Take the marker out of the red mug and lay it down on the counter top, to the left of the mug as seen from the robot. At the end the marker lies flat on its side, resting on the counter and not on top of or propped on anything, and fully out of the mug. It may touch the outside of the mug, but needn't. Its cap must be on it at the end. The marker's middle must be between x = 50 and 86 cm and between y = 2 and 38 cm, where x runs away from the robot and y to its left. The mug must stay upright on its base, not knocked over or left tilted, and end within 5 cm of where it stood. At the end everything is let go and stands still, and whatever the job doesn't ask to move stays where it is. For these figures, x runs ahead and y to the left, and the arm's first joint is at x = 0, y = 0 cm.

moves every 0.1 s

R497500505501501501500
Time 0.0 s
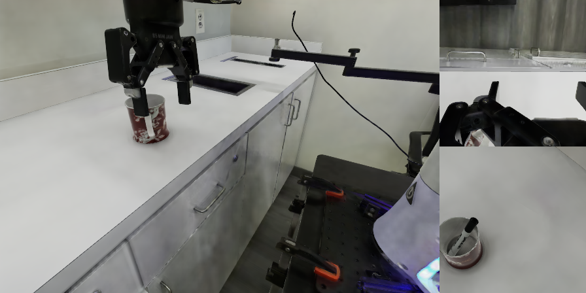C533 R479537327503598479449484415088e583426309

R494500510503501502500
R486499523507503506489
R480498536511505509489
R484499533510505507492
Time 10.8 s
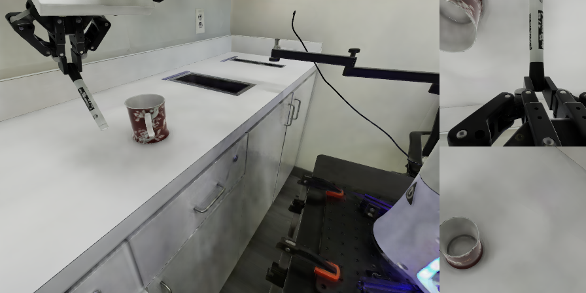C533 R432526352462587532434499425018e565429316

R474528482
R474535479
R476529484
R478528487497499494490
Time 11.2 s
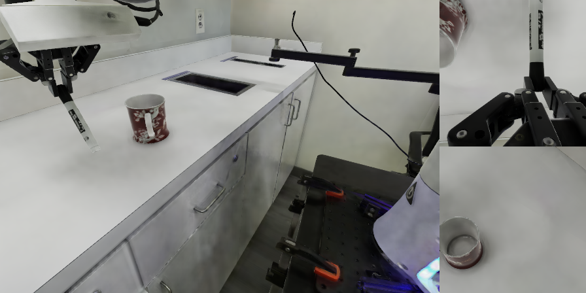C533 R429534346464588532434500425018e559432317

R480527491493497488490
R482529493489495483490
R481531493487494481490
R482534494486493480490
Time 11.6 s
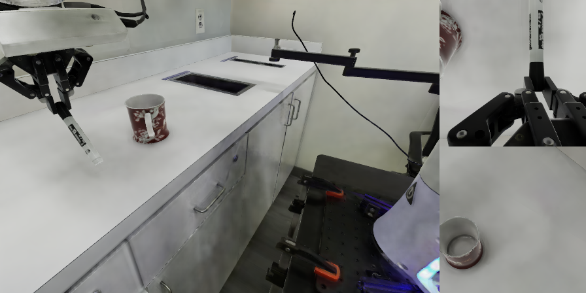C533 R428541342478595521437503423018e552435320

R482536496485493479490
R482538497484493479490
R482538498484493479490
R482539499484493479490
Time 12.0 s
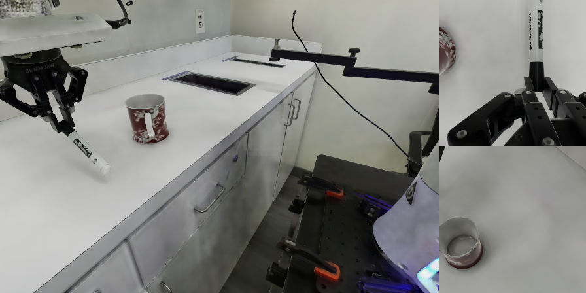C533 R428550340498600506443504418018e542443325

R483539499484493479490
R483540500484493479490
R483538501485494480490
R483532503488496485490
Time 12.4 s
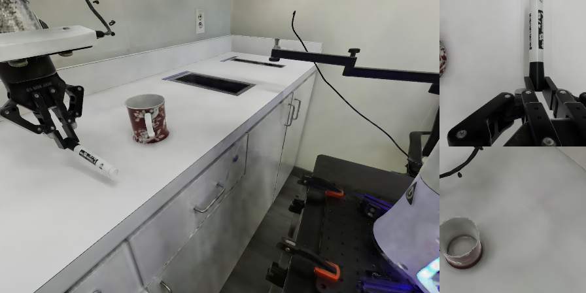C533 R428557339517598493450503413018e531455331

R484529503491497488490
R486526503493498490490
R488523502494498490490
R488520501496499492490
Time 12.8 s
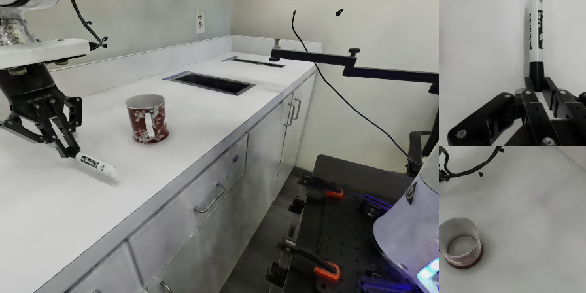C533 R427563339530594484454499411018e522468334

R488520502498500495490
R490521502500501497490
R492521503
R494520503
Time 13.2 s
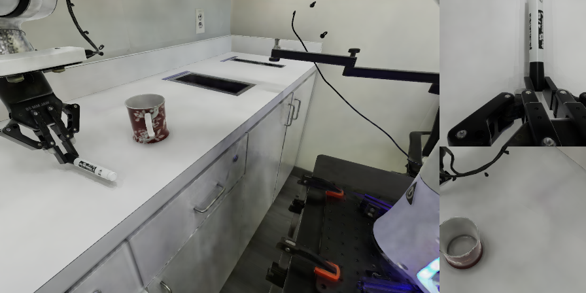C533 R425566339532593482455498411018e519474334

R495516504
R496513504
R496511504
R497510504
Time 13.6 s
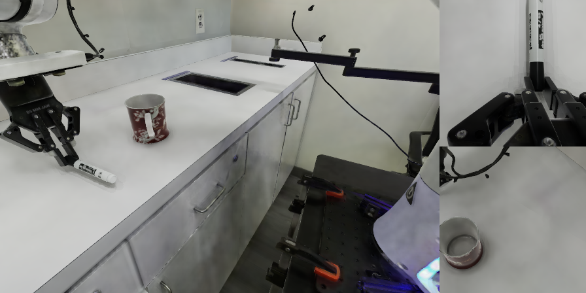C533 R425567339532593482455498411018e518476334

R497510504
R497511504
R497510504
R498508504
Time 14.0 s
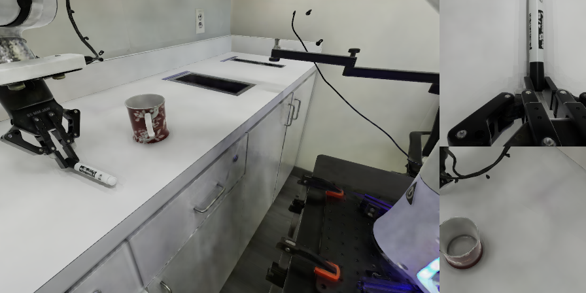C533 R424569339533593482455499411018e517477333

R498504503
R499501503
R500498502
R501499502
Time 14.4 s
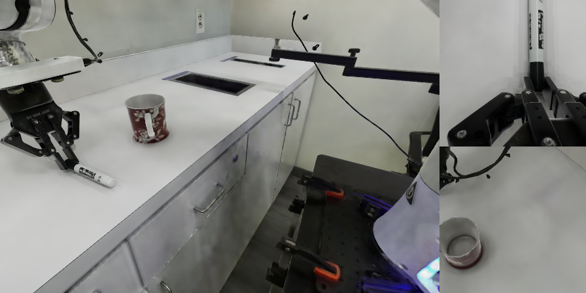C533 R424570340533593483454500411018e517479333

R502499501
R502500501
R502500501
R502500501
R502499501
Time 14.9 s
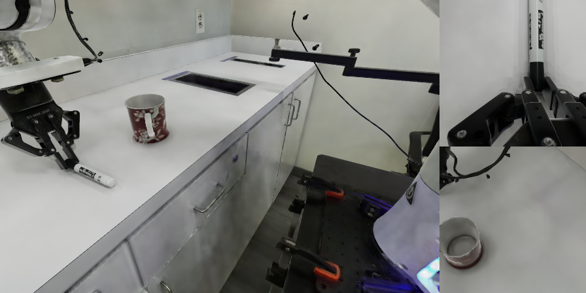C533 R424570340533593483454500411018e517479333

hold
hold
hold
hold
R502499499499500500527
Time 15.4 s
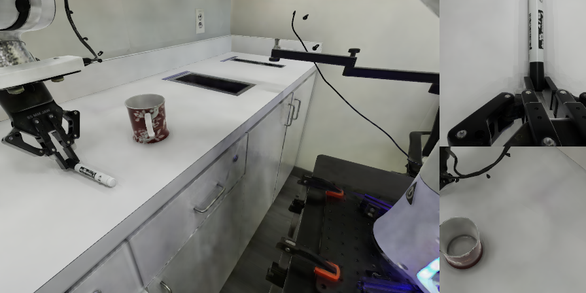C533 R424570340533593483454500411018e517479333

R502499499499500500527
R502499499499500500527
R501498499499500500519
R501495500499500500510
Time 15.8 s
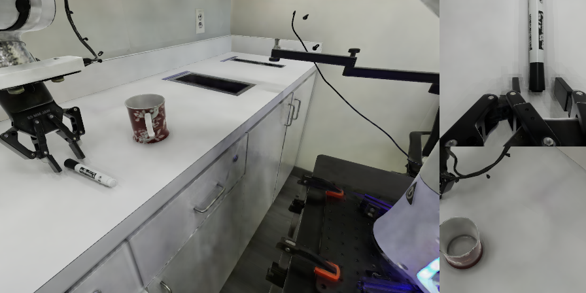C533 R424570340533593483454500411045e517479333

R500491500
R500481500
R500471499
R504459496
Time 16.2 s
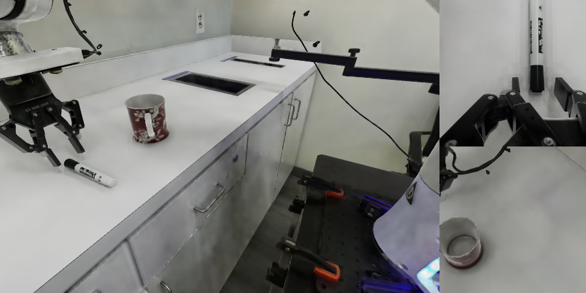C533 R425565340534593484454501411046e518476333

R508451494
R512453491
R517459489
R514475489
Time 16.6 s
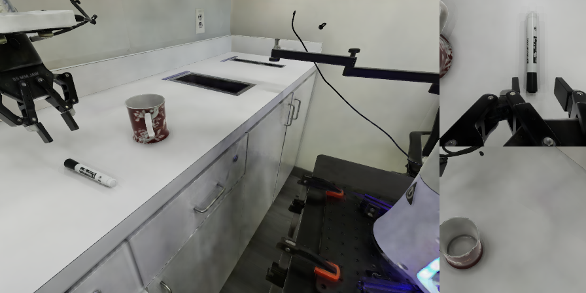C533 R427553340533593485455502411046e521470332

R511488491
R506498493
R502502494497501500500
R500503494497501500500
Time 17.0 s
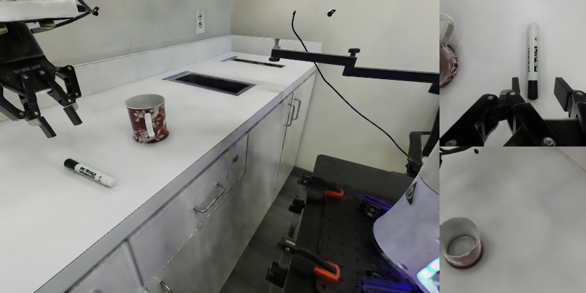C533 R430550339534593485455503411046e523465332

R498501494497502501500
R497500496498501501500
R497500498
R497500499
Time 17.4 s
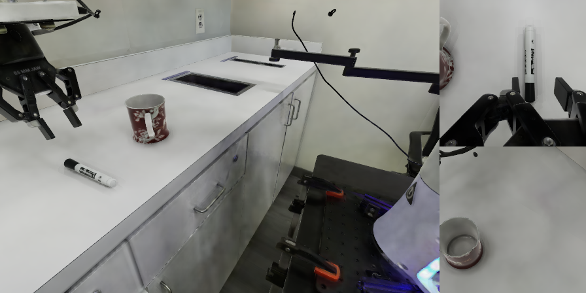C533 R430550338534592483454501411046e523465332

R497500500
R497500500
R497500500
R497500500
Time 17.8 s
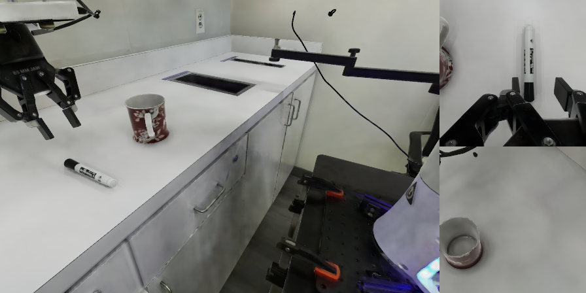C533 R430550337534593483454500411046e523465332

R498500500
hold
hold
hold
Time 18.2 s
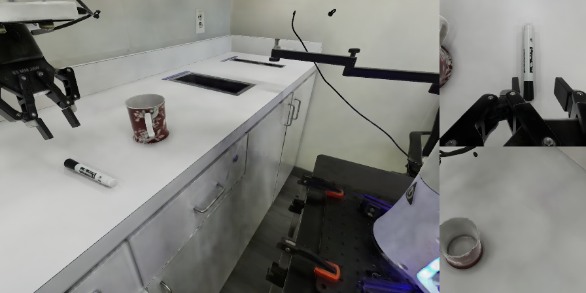C533 R429550337533593483454500411046e523465332

hold
hold
hold
hold
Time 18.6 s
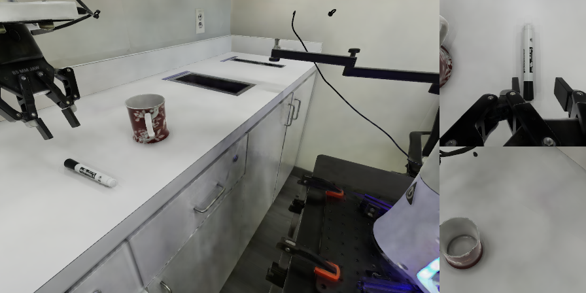C533 R429550337533593483454500411046e523465332

hold
hold
hold
hold
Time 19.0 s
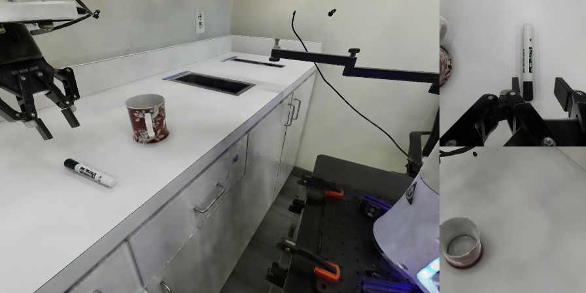C533 R429550337533593483454500411046e523465332

done
